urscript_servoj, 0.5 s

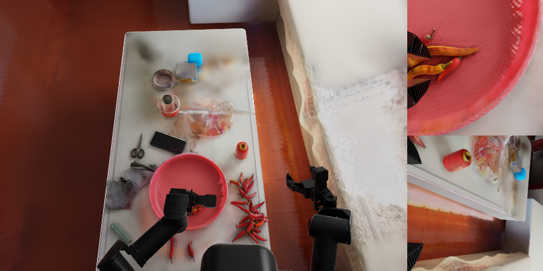R joints 7 -8 -16 -116 10 46 40, 480 -328 213, 79 23 -57, 27 -96 -1, 94. L joints -21 26 -53 -91 -51 39 -76, 372 121 48, 1 -7 -100, -99 12 -2, 28. Camera 68 58 1440, 43 -1 -90, -3 -100 -1
servoj([0.1294, -0.1374, -0.2863, -2.0316, 0.1813, 0.8087, 0.7041]) # right
rq_move(0) # right
servoj([-0.3652, 0.4518, -0.9203, -1.5950, -0.8819, 0.6859, -1.3205]) # left
rq_move(180) # left

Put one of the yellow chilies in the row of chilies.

servoj([-0.3622, 0.4228, -0.9166, -1.4890, -0.8515, 0.6227, -1.2429]) # left
rq_move(251) # left
